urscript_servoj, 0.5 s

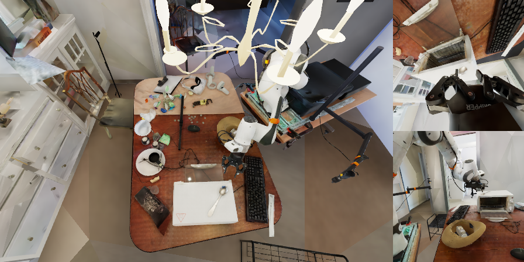R joints 12 34 19 -106 4 174 -23, 680 381 263, 43 39 -81, -67 74 0, 58. Camera 991 578 1195, -24 -49 -84, -90 43 0
servoj([0.2018, 0.5932, 0.3248, -1.8556, 0.0688, 3.0385, -0.3945])
rq_move(87)

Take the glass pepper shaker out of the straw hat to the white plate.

servoj([-0.2336, 0.5083, 0.6835, -2.1212, 0.0944, 3.0839, -0.6993])
rq_move(89)
